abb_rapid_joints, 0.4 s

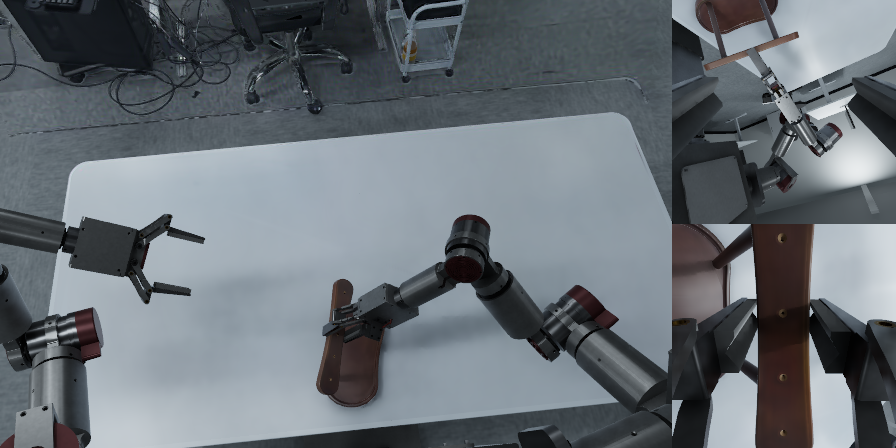R joints 145 -95 -110 -78 52 100 -110, 262 53 194, -9 62 -78, 22 78 59, 36. L joints 26 58 -95 -87 -97 118 -126, 358 290 403, -9 -81 -57, 89 -32 32, 82. Camera 33 55 1239, 42 -2 -91, -9 -100 -2
T_ROB_R: MoveAbsJ [144.6,-94.6,-109.6,-78.4,51.8,100.0,-110.4], vmax, fine, tool0;
T_ROB_R: g_MoveTo 36.2;
T_ROB_L: MoveAbsJ [26.1,58.3,-94.9,-87.1,-97.4,118.2,-126.0], vmax, fine, tool0;
T_ROB_L: g_MoveTo 81.6;

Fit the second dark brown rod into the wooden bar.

T_ROB_R: MoveAbsJ [144.0,-94.4,-110.0,-78.4,51.6,99.3,-110.8], vmax, fine, tool0;
T_ROB_R: g_MoveTo 0.0;
T_ROB_L: g_MoveTo 82.4;
